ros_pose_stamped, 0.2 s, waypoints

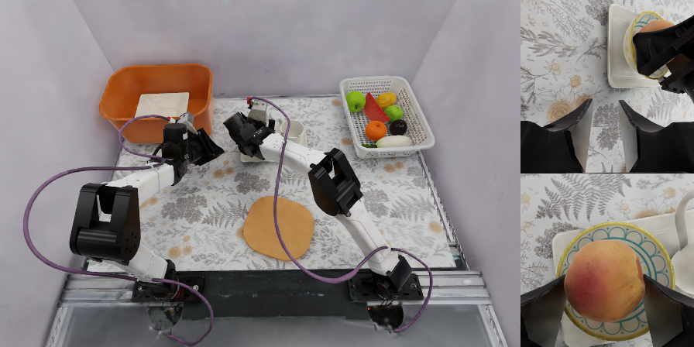R 498 51 72, 83 -14 -54, -18 -98 -1, 73. L 410 183 108, 75 -39 -54, 0 -81 59, 28. Camera -128 24 852, 52 2 -86, 0 -100 -2
right_pose: {position: {x: 0.4980, y: 0.0510, z: 0.0719}, orientation: {x: 0.873, y: -0.080, z: 0.479, w: 0.037}}
right_gripper: {position: 0.0732}
left_pose: {position: {x: 0.4101, y: 0.1833, z: 0.1084}, orientation: {x: 0.867, y: 0.129, z: 0.391, w: 0.281}}
left_gripper: {position: 0.0283}

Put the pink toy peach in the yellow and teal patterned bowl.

right_pose: {position: {x: 0.5010, y: 0.0435, z: 0.0710}, orientation: {x: 0.865, y: -0.088, z: 0.491, w: 0.053}}
right_gripper: {position: 0.0329}
left_pose: {position: {x: 0.4104, y: 0.1832, z: 0.1085}, orientation: {x: 0.867, y: 0.129, z: 0.391, w: 0.281}}
left_gripper: {position: 0.0290}
